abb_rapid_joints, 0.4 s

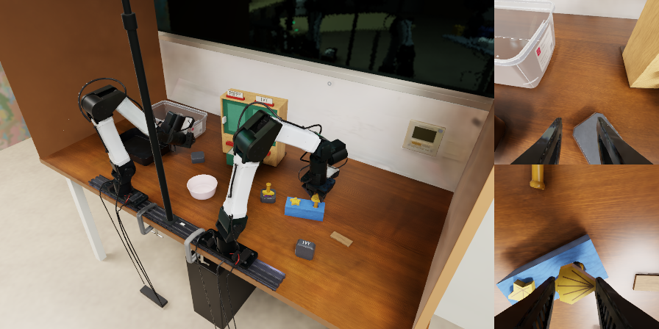R joints -26 104 74 -51 -4 -19, 335 -401 88, 17 0 -98, -12 -99 -2, 40. L joints -12 81 25 21 -22 -12, 360 226 103, 82 18 -54, 20 -98 -1, 34. Camera -598 -742 901, 67 47 -57, 57 -82 -1
T_ROB_R: MoveAbsJ [-26.3,104.4,73.8,-50.6,-4.1,-18.8], vmax, fine, tool0;
T_ROB_R: g_MoveTo 39.9;
T_ROB_L: MoveAbsJ [-12.3,81.3,25.3,21.1,-21.7,-12.5], vmax, fine, tool0;
T_ROB_L: g_MoveTo 33.7;

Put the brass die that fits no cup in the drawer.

T_ROB_R: MoveAbsJ [-17.4,97.0,73.4,-49.4,-1.4,-12.7], vmax, fine, tool0;
T_ROB_R: g_MoveTo 0.0;
T_ROB_L: MoveAbsJ [-5.8,83.3,28.7,21.3,-12.9,-6.9], vmax, fine, tool0;
T_ROB_L: g_MoveTo 34.1;
